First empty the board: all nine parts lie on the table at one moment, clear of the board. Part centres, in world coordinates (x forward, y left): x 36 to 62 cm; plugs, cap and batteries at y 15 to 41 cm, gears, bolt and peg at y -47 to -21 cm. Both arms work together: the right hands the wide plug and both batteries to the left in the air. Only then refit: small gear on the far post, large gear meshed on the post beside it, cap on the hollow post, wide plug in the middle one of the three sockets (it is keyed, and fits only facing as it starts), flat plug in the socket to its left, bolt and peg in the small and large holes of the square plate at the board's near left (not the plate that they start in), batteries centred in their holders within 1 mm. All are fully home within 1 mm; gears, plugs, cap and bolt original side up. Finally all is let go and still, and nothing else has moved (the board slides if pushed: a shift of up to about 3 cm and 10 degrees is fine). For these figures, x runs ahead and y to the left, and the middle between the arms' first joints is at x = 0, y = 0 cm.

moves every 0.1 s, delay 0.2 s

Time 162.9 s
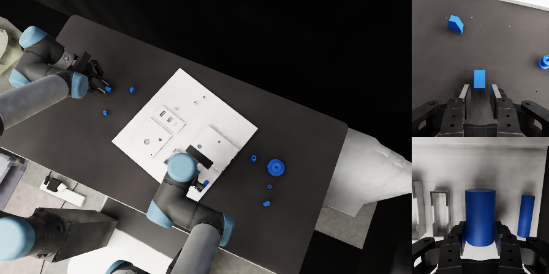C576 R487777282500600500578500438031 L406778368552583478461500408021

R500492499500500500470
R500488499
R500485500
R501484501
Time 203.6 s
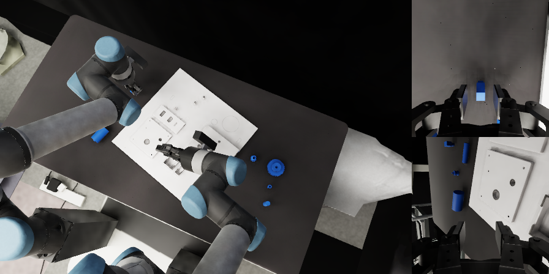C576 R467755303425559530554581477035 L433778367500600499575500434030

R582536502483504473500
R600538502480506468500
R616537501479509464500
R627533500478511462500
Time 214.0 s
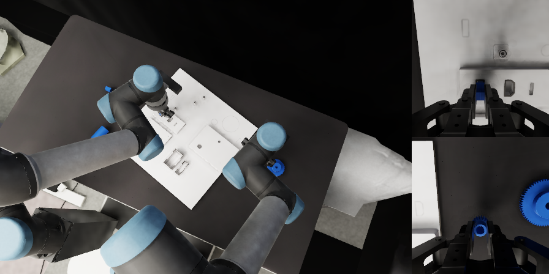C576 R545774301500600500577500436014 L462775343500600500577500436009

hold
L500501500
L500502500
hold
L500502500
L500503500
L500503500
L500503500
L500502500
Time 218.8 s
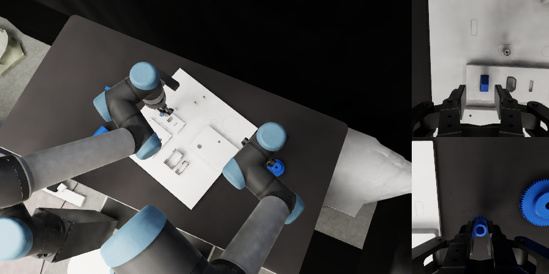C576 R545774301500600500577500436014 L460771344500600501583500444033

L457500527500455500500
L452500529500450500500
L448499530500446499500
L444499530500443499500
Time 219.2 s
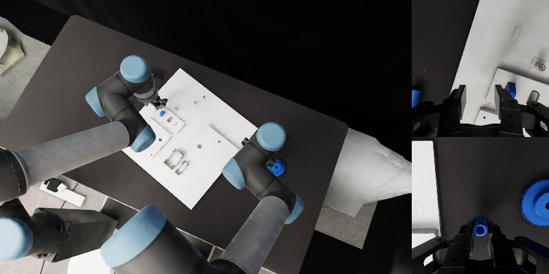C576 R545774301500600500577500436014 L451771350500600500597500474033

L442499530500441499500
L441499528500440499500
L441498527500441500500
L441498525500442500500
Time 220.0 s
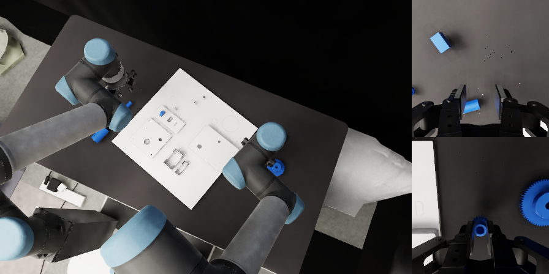C576 R545774301500600500577500436014 L424772363500600500577500564033

L461498512500463499500
L468498509500470500500
L477498507500478500500
L484498505500486500500
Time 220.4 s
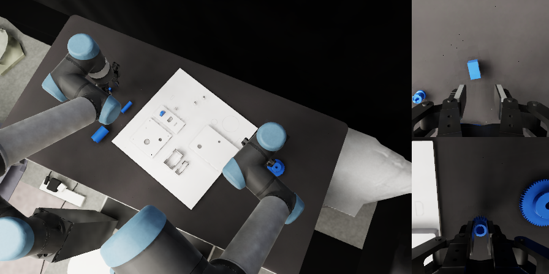C576 R545774301500600500577500436014 L414772366500600500550500586033

L490498503500492500500
L494498502500496500500
L496498501
L497498501
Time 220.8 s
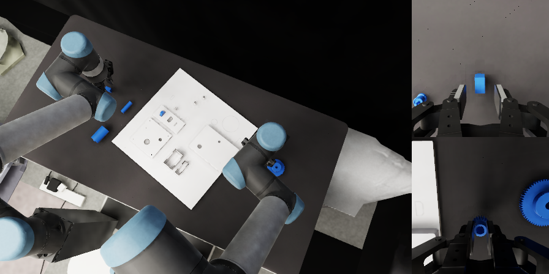C576 R545774301500600500577500436014 L411772367500600500540500591033

L498498501
L499498501
hold
hold
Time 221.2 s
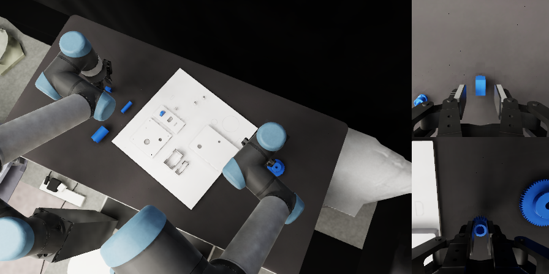C576 R545774301500600500577500436014 L410772367500600500539500592033

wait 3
L501507500
L501519500
L501525500
L500524499
L500519499
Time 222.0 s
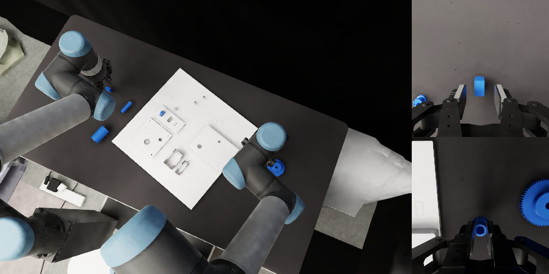C576 R545774301500600500577500436014 L410773367500600500539500592033

L499513498
L499508498
L499506498
L499505498
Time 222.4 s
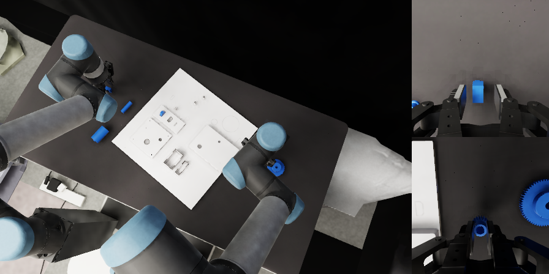C576 R545774301500600500577500436014 L410776367500600500539499592033

L499504498
L500503498
L500502499
hold
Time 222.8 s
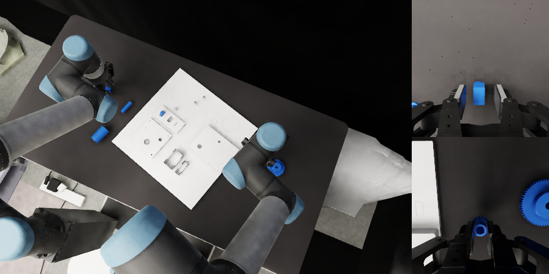C576 R545774301500600500577500436014 L410778367500600500540500592033

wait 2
R499499505
R494498518500502500490
R485496539500505500490
R473494563500508500490
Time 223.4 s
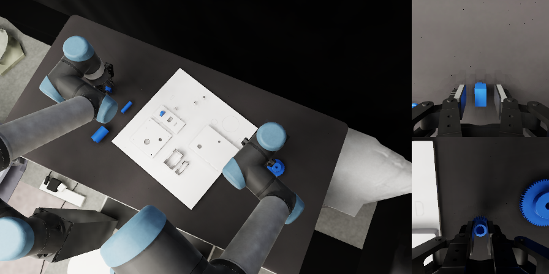C576 R545774302500600500577500436014 L410778367500600500540500592033

R458492585500511500490
R442491602500513500490
R426491611500515500490
R438494587500511500490
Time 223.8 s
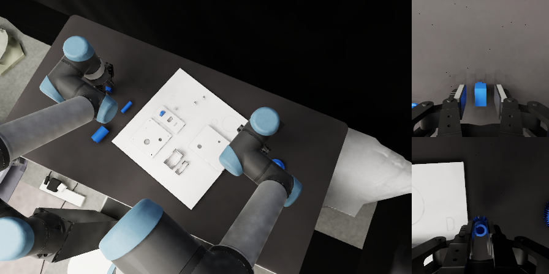C576 R538772318500600500572500431014 L410778367500600500540500592033

R428495586500512500490
R421496582499512501490
R415496579499512501490
R418497570499511501490
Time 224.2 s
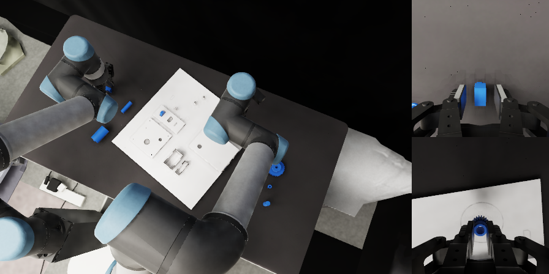C576 R522770340500600501564500423014 L410778367500600500540500592033

R432499553499508500490
R453500535499505500490
R471501520500503500490
R484502510
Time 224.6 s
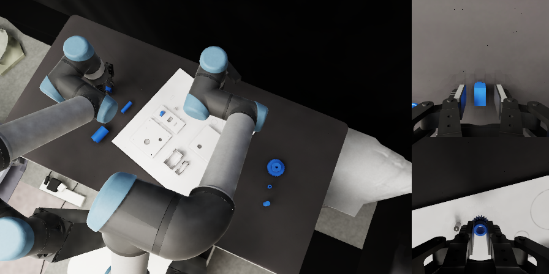C576 R504768356500600500558500418014 L410778367500600500540500592033

R492502505
R496503502
R498503501
R499502501
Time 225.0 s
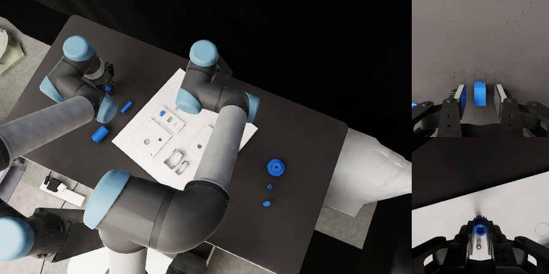C576 R500768359500600500557500418014 L410778367500600500540500592033

hold
hold
hold
hold
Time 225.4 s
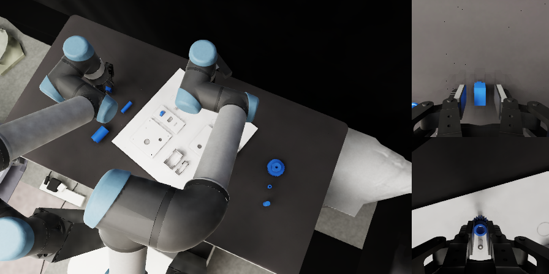C576 R500769359500600500557500418014 L410778367500600500540500592033

hold
R500503499 L500500500500499500467
R500505499 L500500500500499500467
R499507499 L500500500500499500467
R499509499
R499507498 L500500500500500500476
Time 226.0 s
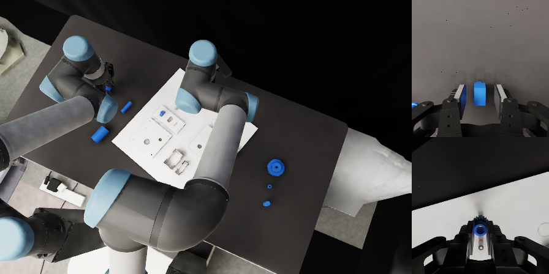C576 R500769359500600500557500418014 L410778367500600500539500592024

R499506498 L500500500500500500488
R499505498 L500500500500500500488
R499504498 L500500500500500500488
R499503499
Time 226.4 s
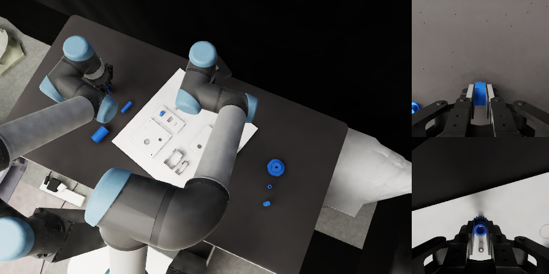C576 R500771359500600501557501418014 L410778367500600500539500592012

R500503499 L500499500
R500503499 L500498500
R500503499 L500496500
R500502499 L500496500
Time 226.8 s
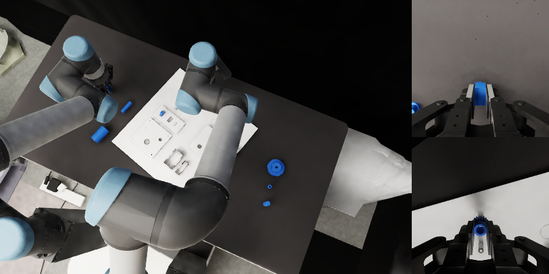C576 R500771359500600500557500418014 L410778367500600500539500592012

L500496500
L500496500
L500496500
R500500500 L500496500
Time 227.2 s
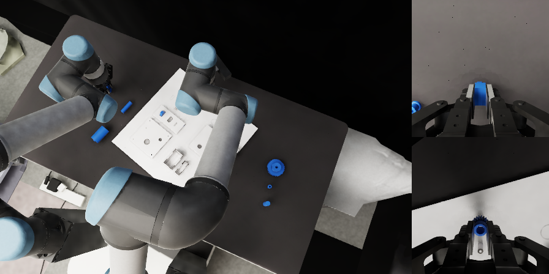C576 R500772359500600500557500418014 L410777367500600500539500592012

L500496500
L500496500
R500501500 L500496500
L500496500
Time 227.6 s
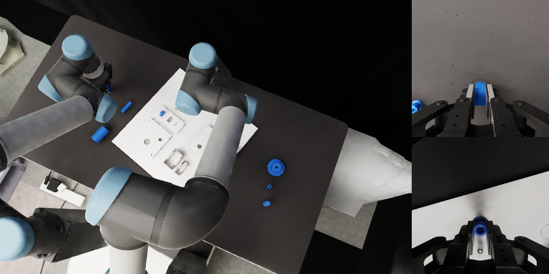C576 R500772359500600500557500418014 L410776367500600500539500592012

L500496501
L500496501
R500501500 L500496501
L500496501
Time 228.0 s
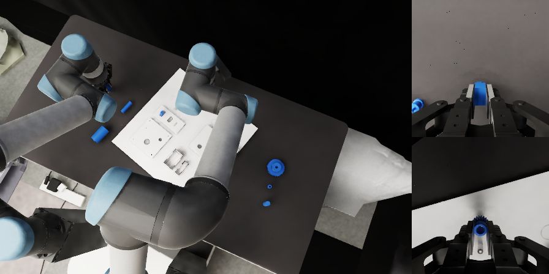C576 R500772359500600500557500418014 L410775367500600500539500592012

R500501500 L500496500
L500497500
L500498500
hold
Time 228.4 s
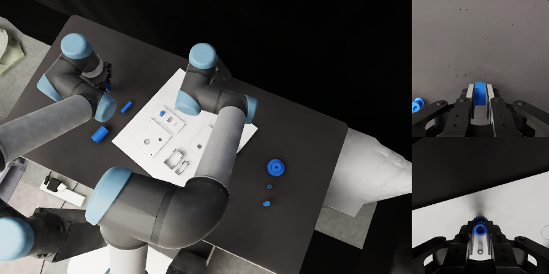C576 R500772359500600500557500418014 L410774367500600500539500592012

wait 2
R500501500
R500502500
R500503500
R500504500
R500504500
R500504500
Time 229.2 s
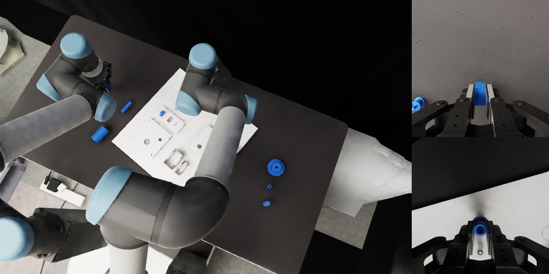C576 R500773359500600500557500418014 L410774367500600500539500592012

R500504500
R500504500
R500504500
R500504500
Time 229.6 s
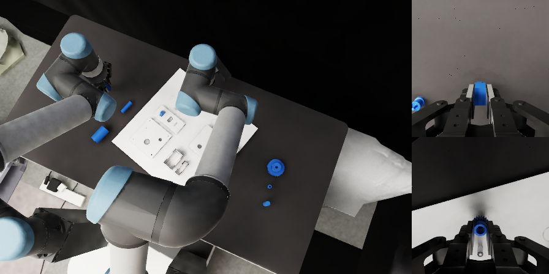C576 R500774359500600500557500418014 L410774367500600500539500592012

R500504500
R500504500
R500504500
R500504500
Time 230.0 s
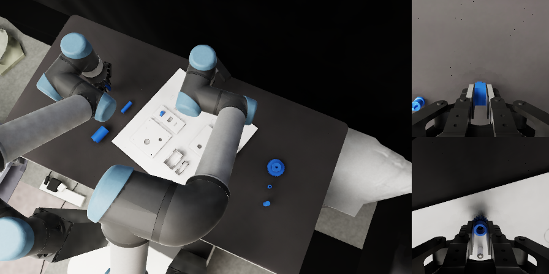C576 R500775359500600500557500418014 L410774367500600500539500592012

R500503500
R500503500
R500503500
R500502500
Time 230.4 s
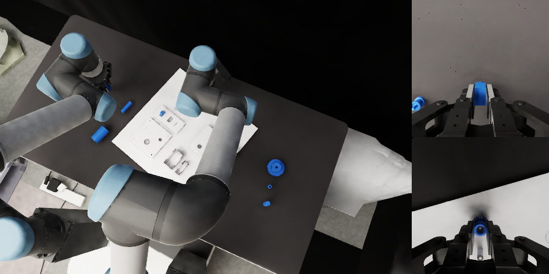C576 R500776359500600500557500418014 L410774367500600500539500592012

R500502500
hold
hold
hold
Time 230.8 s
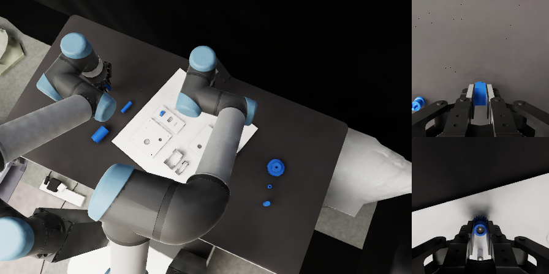C576 R500776359500600500557500418014 L410774367500600500539500592012

hold
R500500500499500500514
R500500500499500500509
R500500500499500500509
R500500500499500500509
R500494500500500500538
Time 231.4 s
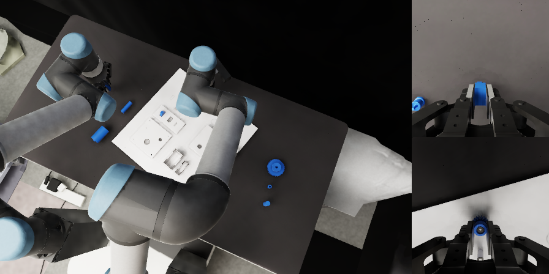C576 R500776359500600500557500418014 L410774367500600500539500592012

R500487500500500500526
R500482501500500500529
R500483501501500500529
R501485502501500500521
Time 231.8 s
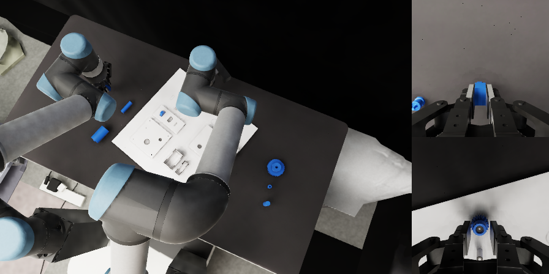C576 R500776358500600499557499418031 L410774367500600500539500592012

R501488502501500500507
R501491502
R501492502
R501492502
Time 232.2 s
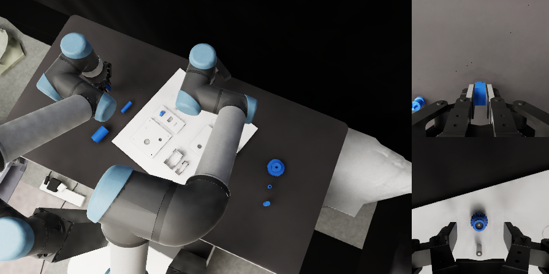C576 R500774358499600498557499418052 L410774367500600500539500592012

R501493502
R501495502
R501497501
hold
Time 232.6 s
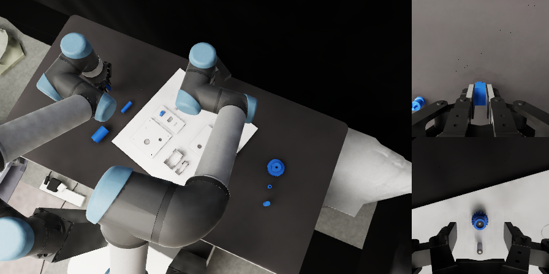C576 R500772358499600499557500418052 L410774367500600500539500592012

hold
hold
hold
hold
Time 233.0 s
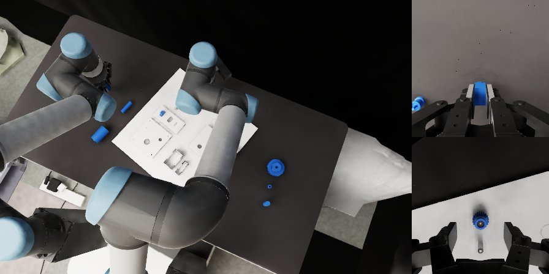C576 R500772359500600500557500418052 L410774367500600500539500592012

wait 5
R506501497
R523501488500498500500
R549501473500496500500
R577500455500493500500
R601499435500490500500
R585499443500492500500
R594499428501490500500
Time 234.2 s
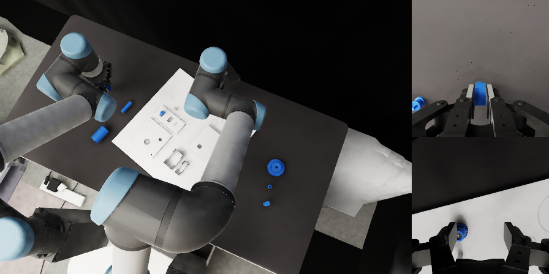C576 R513773352499600499560500420052 L410774367500600500539500592012

R598499413501489500500
R578499428501491500500
R582499414500490500500
R579500404500489500500
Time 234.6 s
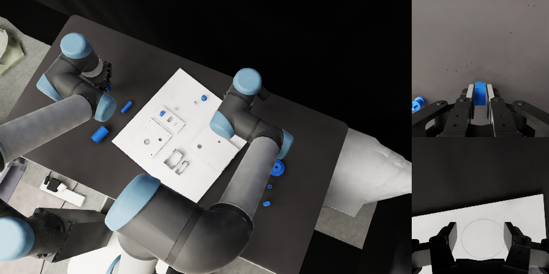C576 R536773334499600500566500425052 L410774367500600500539500592012

R577501395500489500500
R559500415500491499500
R550501419500492499500
R538501429500493499500
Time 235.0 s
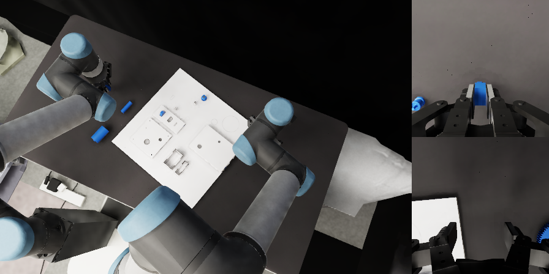C576 R555773312499600500572500431052 L410774367500600500539500592012

R529500443500494500500
R519500459500496500500
R511499475
R506499487
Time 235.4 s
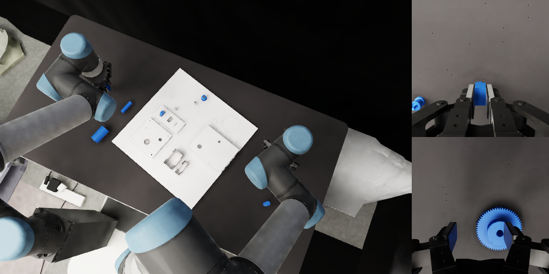C576 R563774296499600499576500435052 L410774367500600500539500592012

R503499494
R501498497
R500498499
hold
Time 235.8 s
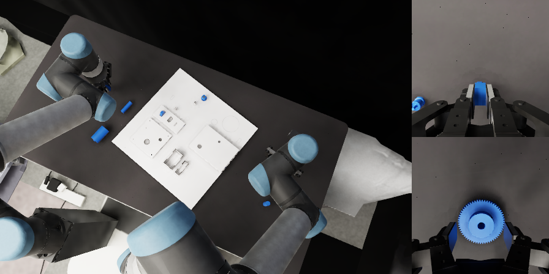C576 R565774293499600499577500436052 L410774367500600500539500592012

hold
hold
hold
hold
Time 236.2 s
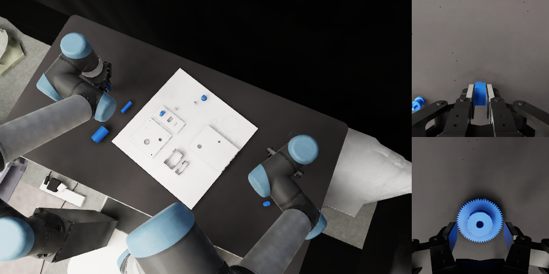C576 R565773293500600500577500436052 L410774367500600500539500592012

hold
R500506501
R500515500
R500519500
R500518499
R499514499
R499509499
R499506499
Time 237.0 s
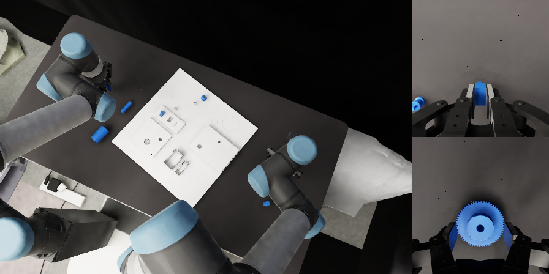C576 R565777293500600500577500436052 L410774367500600500539500592012

R500505499
R500503500
R500502500
hold
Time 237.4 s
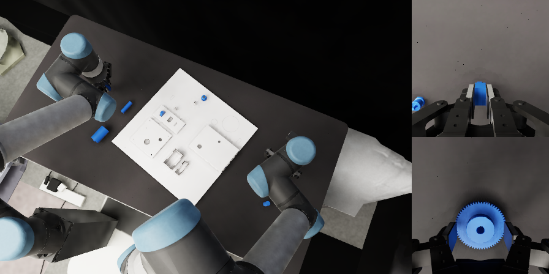C576 R565778293500600500577500436052 L410774367500600500539500592012

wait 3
L502500500500501500490
L506499499500505500490
L513498497500511500490
L522497495500518500490
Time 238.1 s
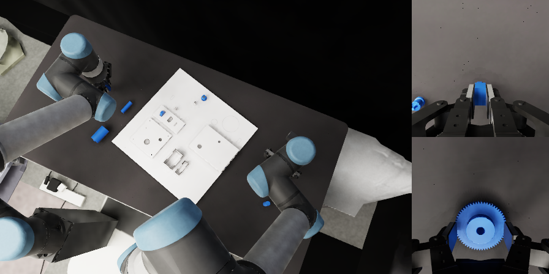C576 R565778293499600499577500436052 L410774367500600500539500592012

L531496492500526500490
L540494490501533500490
L548493487501540500490
L554492484501546500490
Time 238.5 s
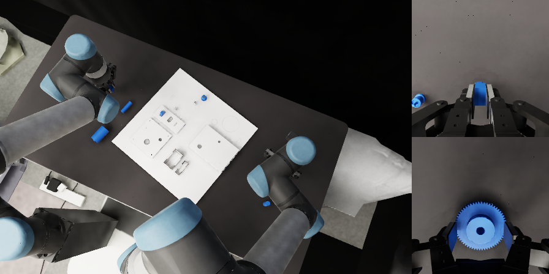C576 R565778293499600499577500436052 L415774365500600500553500585012

L560491480500550500490
L564490477500554499490
L566489474500557499490
L568489470500559499490
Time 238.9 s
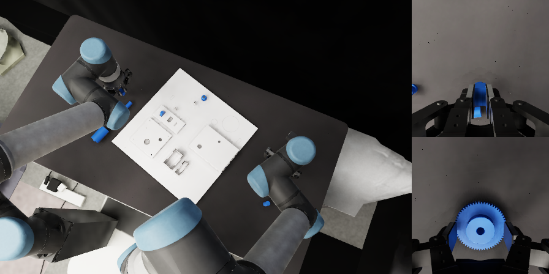C576 R565778293499600499577500436052 L428772361500600500581500558012

L568489468500560500490
L567489465501559500490
L565489464501558500490
L562489464501556500490
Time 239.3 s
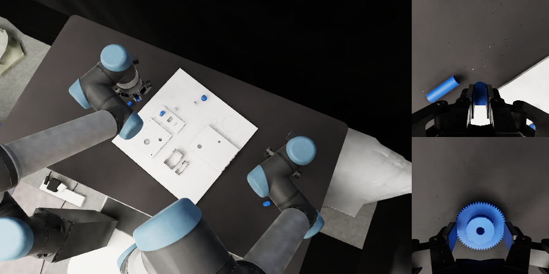C576 R565778293499600500577500436052 L444770354500600499599500513012

L557489464500553499490
L552489466500549499490
L546490469500543499490
L540491472500537499490
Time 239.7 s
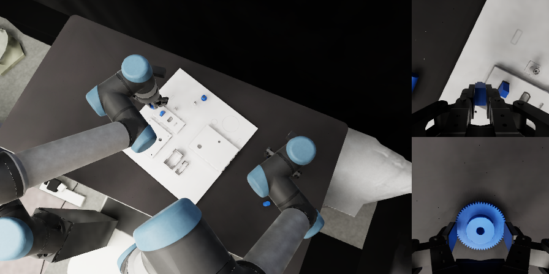C576 R565778293500600500577500436052 L458768345500600500595500468012

L532492477500530499490
L524493483501522500490
L516494489501514500490
L510495494501508500490
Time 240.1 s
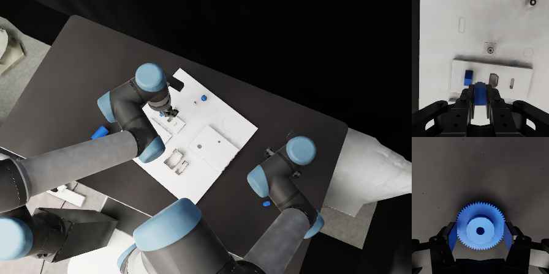C576 R565778293500600500577500436052 L466767339500600499581500442012

L506496497500504499490
L504496499
L503496500
L503496500
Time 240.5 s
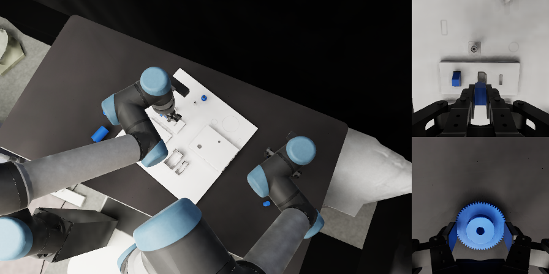C576 R565778293500600500577500436052 L468767337499600500577500437012

L502497500
L501498500
hold
hold
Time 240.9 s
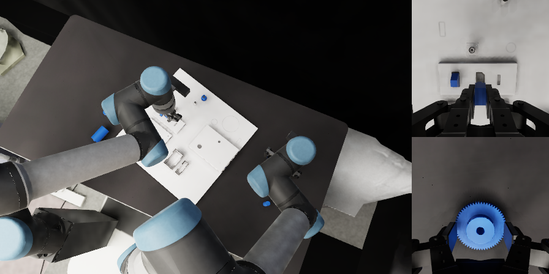C576 R565778293500600500577500436052 L469766337500600500577499436012

hold
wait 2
R500501500500500500460 L500505500
R500501500500500500460 L499510500
R500501500500500500460 L499513500
